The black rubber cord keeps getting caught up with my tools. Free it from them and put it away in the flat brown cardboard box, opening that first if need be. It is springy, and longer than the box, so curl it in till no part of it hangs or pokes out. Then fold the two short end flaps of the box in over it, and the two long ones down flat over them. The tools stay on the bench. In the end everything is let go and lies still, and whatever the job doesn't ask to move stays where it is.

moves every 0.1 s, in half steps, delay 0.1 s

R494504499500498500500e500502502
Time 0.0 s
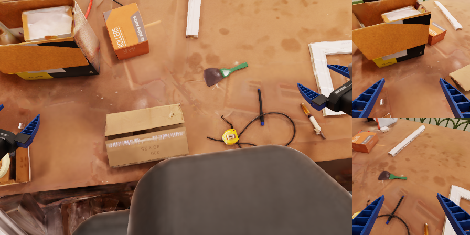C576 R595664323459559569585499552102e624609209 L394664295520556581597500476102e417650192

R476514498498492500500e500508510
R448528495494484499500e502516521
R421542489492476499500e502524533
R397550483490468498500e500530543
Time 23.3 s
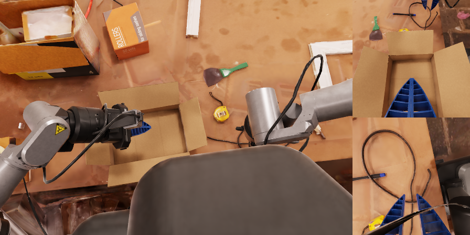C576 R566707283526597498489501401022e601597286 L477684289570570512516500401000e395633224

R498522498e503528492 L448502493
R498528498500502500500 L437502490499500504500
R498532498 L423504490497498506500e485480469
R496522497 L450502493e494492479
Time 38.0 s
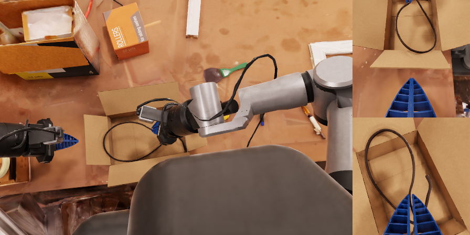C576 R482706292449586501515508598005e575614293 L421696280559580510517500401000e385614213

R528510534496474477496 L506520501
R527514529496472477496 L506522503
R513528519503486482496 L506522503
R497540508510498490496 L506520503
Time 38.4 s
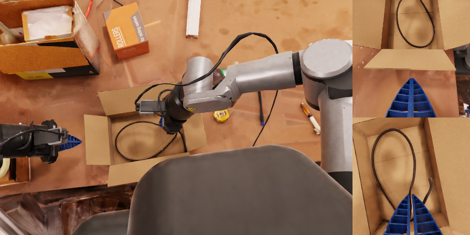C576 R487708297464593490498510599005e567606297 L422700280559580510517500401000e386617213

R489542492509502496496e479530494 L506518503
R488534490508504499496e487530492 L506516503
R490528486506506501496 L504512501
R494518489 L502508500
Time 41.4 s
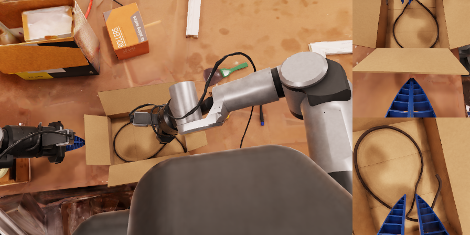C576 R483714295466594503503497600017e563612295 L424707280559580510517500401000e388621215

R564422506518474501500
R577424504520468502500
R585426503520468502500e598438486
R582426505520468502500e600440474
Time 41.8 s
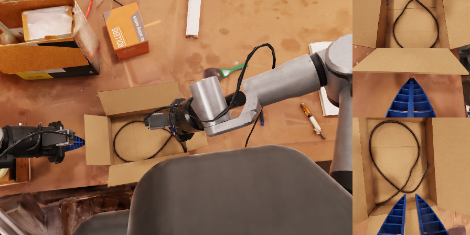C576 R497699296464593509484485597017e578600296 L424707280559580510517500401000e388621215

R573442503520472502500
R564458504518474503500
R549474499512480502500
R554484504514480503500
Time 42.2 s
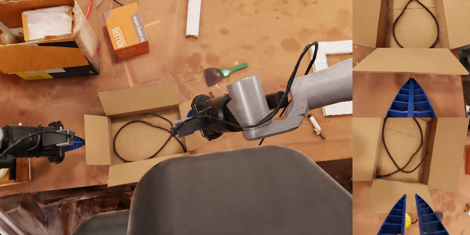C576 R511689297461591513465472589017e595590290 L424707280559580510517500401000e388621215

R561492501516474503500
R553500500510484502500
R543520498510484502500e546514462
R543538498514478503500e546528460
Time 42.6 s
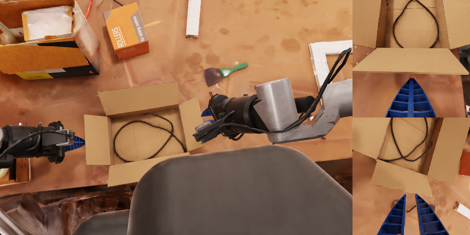C576 R522688298458589516451463579017e605586283 L424707280559580510517500401000e388621215

R527554495506490501500
R503552494
R489544492
R492524497
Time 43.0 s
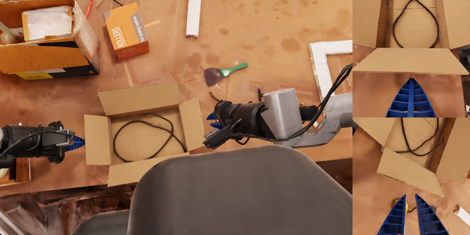C576 R526697297457588518446459573017e609593279 L424707280559580510517500401000e388621215

R492520499
R488520500e498530498
R489522496e499530496
R494518497
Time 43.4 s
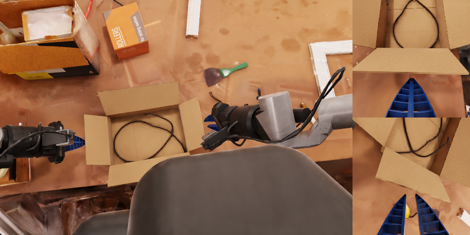C576 R525702297456588517446459573017e608598280 L424707280559580510517500401000e388621215

R496514499
R496512501
R496512501
R496510501
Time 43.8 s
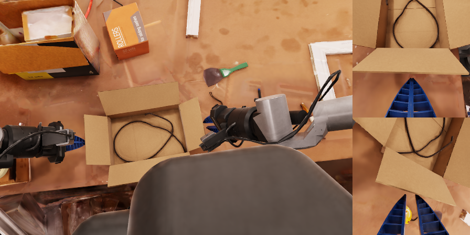C576 R524705297456588517446459573017e608601280 L424707280559580510517500401000e388621215

R494510501
R494508501
R496504499
hold
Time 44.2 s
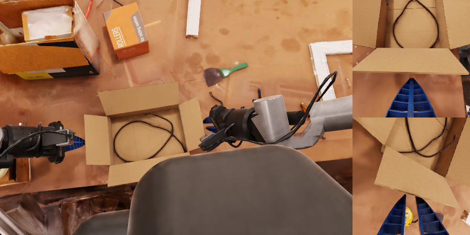C576 R524706297456588517446459574017e607602280 L424707280559580510517500401000e388621215

R496500501
R496498501
R496498501
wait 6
R482484497500500500483 L516484503
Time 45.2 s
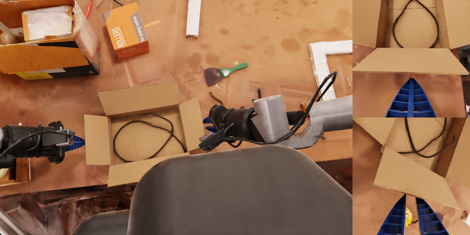C576 R524706297456588517446459574017e607602280 L424707280559580510517500401000e388621215

R467466494500500500483 L531468506
R456456494502498500493 L535460507
R458456496 L535458507
R454464494 L539464507
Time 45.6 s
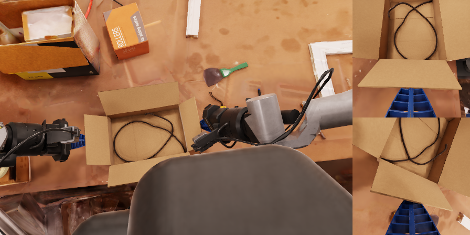C576 R518700295456588517447459574000e604602283 L430701281560580510517500401000e387618214

R450470495 L543472508
R447482492 L549482509
R443490491 L553490510
R445504492 L555502510
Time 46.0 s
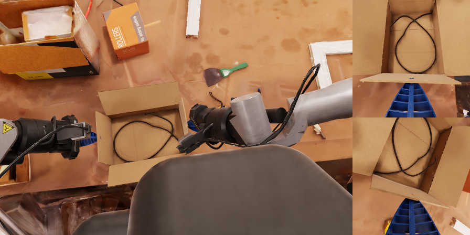C576 R507696294456588517446459574000e597603287 L439696283559580510517500401000e386616215

R446512494 L555512510
R450524495 L552522507
R454532496 L548528507
R465542493 L542536506e522546512
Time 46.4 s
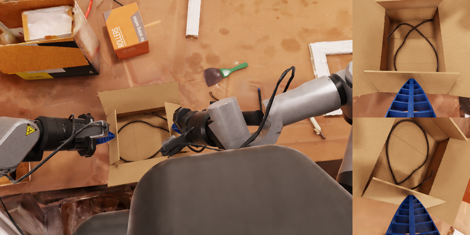C576 R496699292455588517446458573000e587610291 L450699285559580510517501401000e388621219

R472548495 L537542507e524548511
R487548496 L524542504
R494546497e490538486 L514538503
R499536496e498530487 L504530503
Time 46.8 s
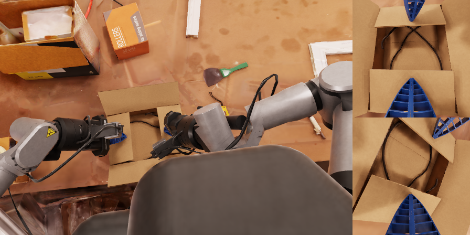C576 R491707292456588518446458573000e580617291 L456707285559580510516501401000e392629220

R499526496 L502524502
R500512500 L500512502
R502506498
R501480508500490498500 L500478490496492497500
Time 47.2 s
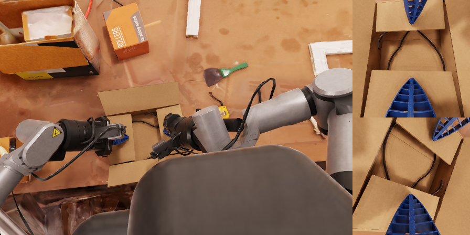C576 R490711292456588517446458574000e580619290 L457711286560580510516500401000e394631220

R498456520501482496500 L500454478495486495500
R492438545505472495500 L499448459491476492500
R488438555507466493500 L502450447488470490500
R490440565510464492500 L503454440486468487500
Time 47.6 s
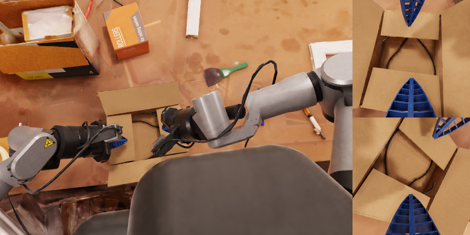C576 R489703295456589509434461564000e578609294 L458702280562577515529495405000e390625214

R492440564508464491500 L503452442488468488500e485448428
R492440566508464491500 L503454440488468488500e489442429
R490440567507466493500e480450507 L503454442488468488500
R490448565507466493500e479472504 L501462437486468489500
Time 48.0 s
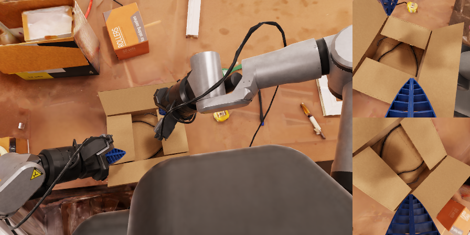C576 R487692305460592500417464542000e573594298 L459692269564573524550483415000e387613200

R490456563506466491500 L502470435486468489500
R488468565506466491500 L505480430486468487500
R485476568505466493500 L504488425484466487500
R488490567504466491500 L504498421484466489500
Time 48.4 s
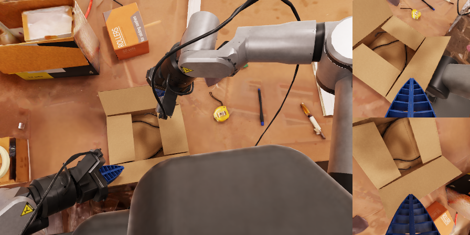C576 R485684317466594494407467516000e566592299 L460686257564569533566471431000e388599188

R488498567504466491500 L506504422486468489500e545474413
R492500541503482494500 L503506452491480492500e536492437
R493516537503484494500 L500522465491482492500
R494532542501470492500 L500540465491478492500
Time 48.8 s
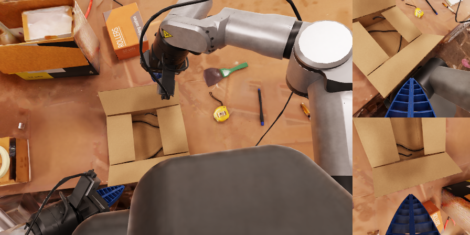C576 R482684328472596490404472496000e555596299 L461687245562568539575462446000e394595175

R496546524499482496500 L500552476491484494500
R502550500 L498550498496494497500
R506548491 L496542511e511548496
R505528495 L499524506
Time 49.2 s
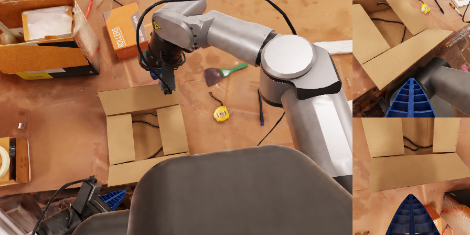C576 R481691332475596488405473486000e546602297 L461696242561567542578458454000e398602170

R505522495 L499520506
R503524494 L499522504
R505526493 L497522504
R505522495 L497518504
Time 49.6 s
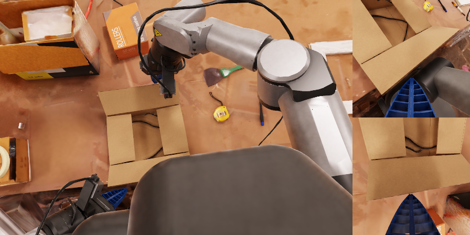C576 R481696331475596487405473486000e545604296 L461701243561567542578458454000e399607170

R505518497 L497514504
R503514496 L500512502
R505512497 L500512502
R504512499 L500512502
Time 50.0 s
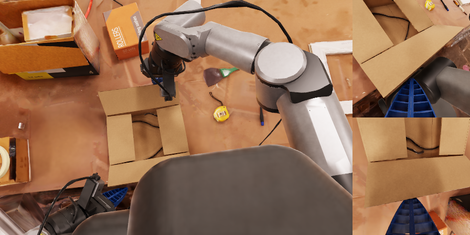C576 R482699330475596487405474486000e545606296 L461703244561567542578458454000e400610170

R505514497 L498510502
R503512496 L498510502
R504508499 L498506502
R504504499
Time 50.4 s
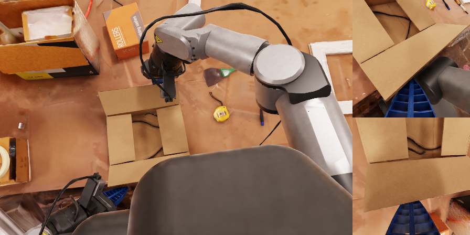C576 R482701330475596487405474486000e545607295 L461705244561567542578458454000e400612170

R504504501
R502504498
R504502501
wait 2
R504488480 L497482516
R507476463 L494464533
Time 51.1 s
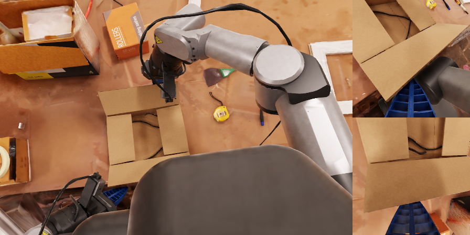C576 R482701329476596488404474486000e546607296 L461705244561567542578457455000e400611171

R509466453 L492454545
R508466455 L492454543
R506470454 L493462548
R507474452 L492470553
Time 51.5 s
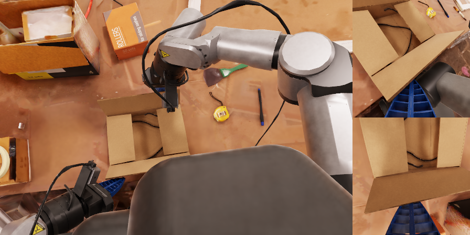C576 R484695320476596487404474487000e555601298 L459697252561567542578457455000e395608177

R507484450 L491478557
R509492449 L491484561
R510506447 L488498563
R507516448 L489510561e500548531
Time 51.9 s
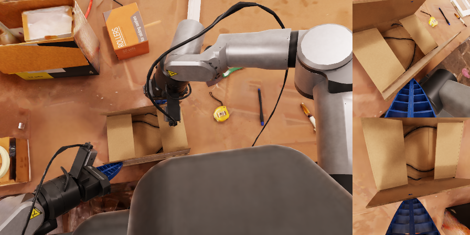C576 R485693310476596488404474486000e560597299 L458693263561567542578457455000e391610184

R507526452 L491522557e507556530
R508532455 L494526556
R510540459 L493536548
R508544465 L494542544
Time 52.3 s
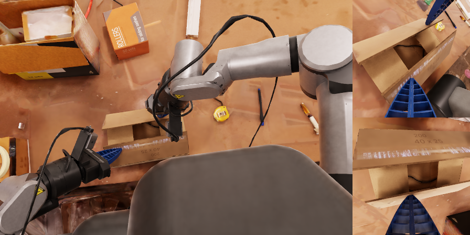C576 R487699301475596488405474486000e562598299 L456698274561567542578458454000e392620190

R505544474 L497544530
R504540480e499534494 L498542522
R502530490e499530494 L500532510
R501524492 L501524506
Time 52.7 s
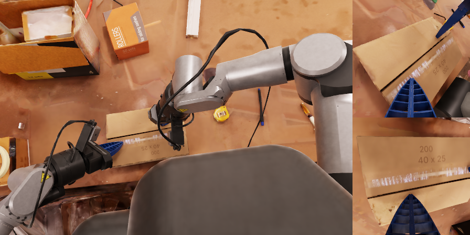C576 R488707297475596488405474485000e562603298 L455706280561567542578458454000e395628194

R500512498 L502512502
L502504500
R498482502 L502482500
R498464500 L502464500
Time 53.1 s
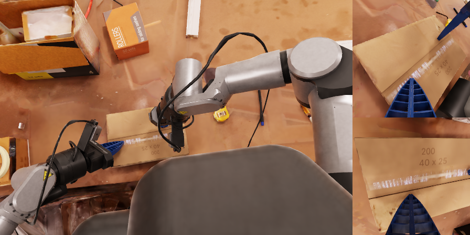C576 R488709296476596487405474486000e562604298 L455708280561567542578457454000e395629195

R499432504 L498436500
R499414504 L498418498
R497440508 L498448500e490474490
R499478506 L498486500e501498492
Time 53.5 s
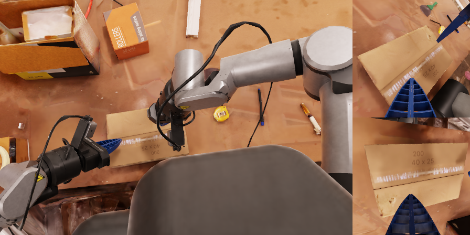C576 R487697296475596487405474486000e564598299 L455696281561567542578457454000e391623195

R504498501
hold
hold
hold
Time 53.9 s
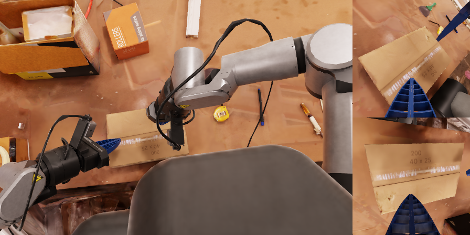C576 R487696296475596487405474486000e564596299 L455695280561567542578457454000e392622194

hold
hold
R522476504502500498540 L478478496500500500540
R543456508502500498540 L457456492500500500540
R551444511500500500540 L447446490500500502540
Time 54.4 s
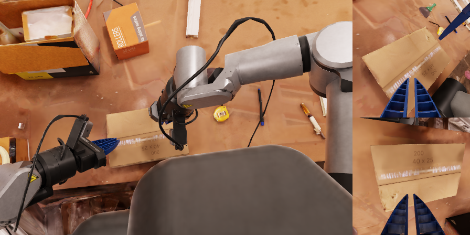C576 R491693296476596488404475486020e567594299 L452692280561567542578457454019e391619193

R551444511500500502540 L447446490500500502540
R551442511502500502540 L447446490500500500540
R553444510500500500540 L447446490500500500540
R551444509500500500528 L445448490498498500529
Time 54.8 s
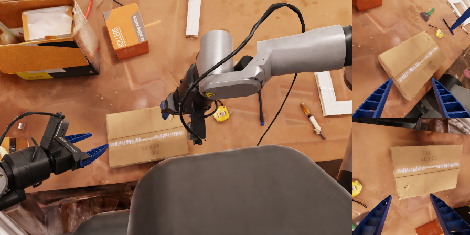C576 R502682298476596487404475486081e579586296 L441681278561567542578458453079e389609189

R551444511502500500514 L445448492500498500515
R551444511 L445448492
R549444511 L447446492
R529466509 L468468496
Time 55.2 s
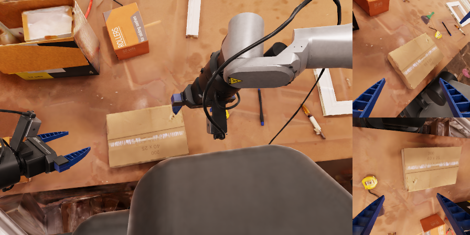C576 R513671299477596487404475485102e589580292 L430670276561567542578458454101e390604184

R507488505e513504494 L488490500
hold
hold
hold
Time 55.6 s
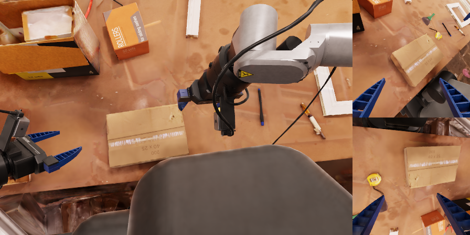C576 R515668301476596488404475485102e593579290 L427667276561567542578458454101e390603183

hold
hold
hold
hold
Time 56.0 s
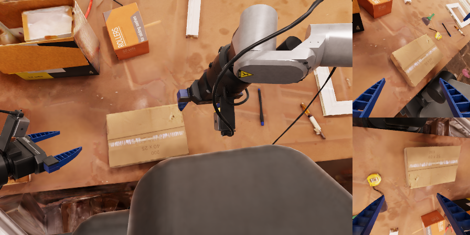C576 R515668301476596488404475485102e593579290 L428667276561567542578458454101e390603183

hold
hold
hold
hold
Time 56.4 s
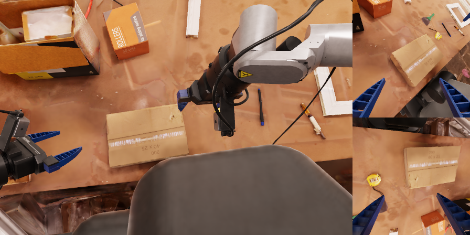C576 R515668300476596488404475485102e593579290 L428667276561567542578458454101e390603183

hold
hold
hold
hold
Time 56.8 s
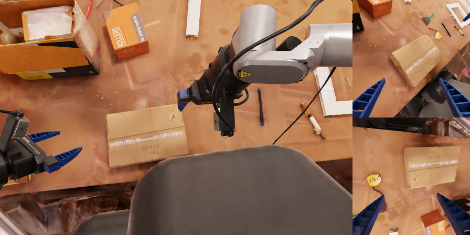C576 R515668300476596488404475485102e593579290 L428667276561567542578458454101e390603183

done
